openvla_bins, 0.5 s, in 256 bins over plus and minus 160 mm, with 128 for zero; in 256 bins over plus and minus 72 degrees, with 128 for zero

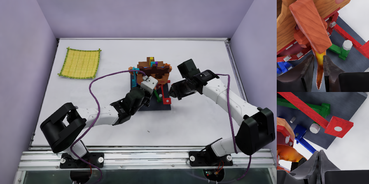R 158 7 934, -19 16 97, 32 94 -10, 0. L 57 -1 947, 54 -52 66, 81 54 -24, 14. Camera 954, 1 -49 -87

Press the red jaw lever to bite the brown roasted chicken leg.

128 129 128 127 128 128 0 128 127 128 128 128 127 109
